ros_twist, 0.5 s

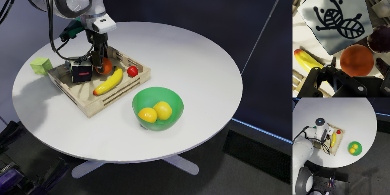R 654 30 42, 0 0 -100, 85 52 0, 88. Camera 246 -438 444, 60 38 -70, 54 -84 1

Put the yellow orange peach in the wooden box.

twist: {linear: {x: -0.044, y: -0.053, z: 0.172}, angular: {x: 0.08, y: 0.06, z: 0.07}}
gripper: {position: 0.086}
